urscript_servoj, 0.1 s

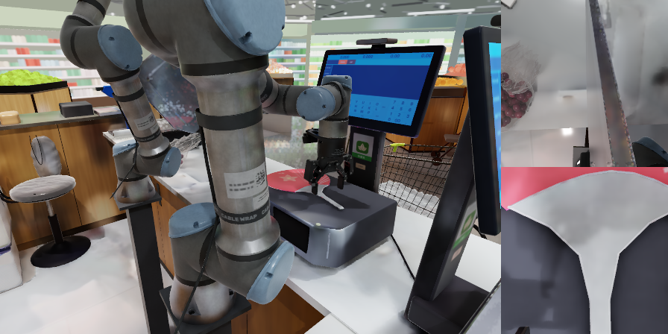R joints -69 -81 -123 -66 90 -57, 416 -310 159, 1 0 -100, 98 -21 1, 88. L joints -51 -68 -61 -136 87 36, 254 343 607, 11 2 -99, 3 -100 -2, 24. Camera -193 -830 522, 51 79 -35, 84 -55 -1
servoj([-1.1971, -1.4217, -2.1430, -1.1479, 1.5683, -0.9960]) # right
rq_move(0) # right
servoj([-0.8943, -1.1783, -1.0721, -2.3698, 1.5223, 0.6337]) # left
rq_move(186) # left

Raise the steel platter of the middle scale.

servoj([-1.2018, -1.4220, -2.1607, -1.1294, 1.5670, -1.0262]) # right
rq_move(254) # left
